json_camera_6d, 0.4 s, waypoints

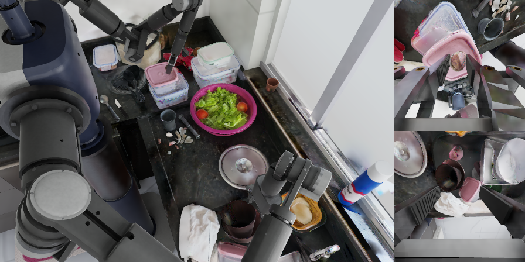R 185 263 855, 0 58 82, 32 78 -55, 73. L -123 -281 1214, -35 58 74, -15 74 -65, 29. Camera 1068, 0 -58 -82
{"right": {"position": [0.185, 0.263, 0.855], "rotation": [0.949, -0.256, 0.185, 0.315, 0.777, -0.545], "gripper": 0.073}, "left": {"position": [-0.123, -0.281, 1.214], "rotation": [0.923, 0.344, 0.172, -0.154, 0.740, -0.655], "gripper": 0.029}}

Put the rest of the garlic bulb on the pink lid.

{"right": {"position": [0.184, 0.261, 0.856], "rotation": [0.949, -0.253, 0.187, 0.314, 0.776, -0.547], "gripper": 0.075}, "left": {"position": [-0.127, -0.276, 1.225], "rotation": [0.920, 0.347, 0.180, -0.152, 0.742, -0.653], "gripper": 0.024}}
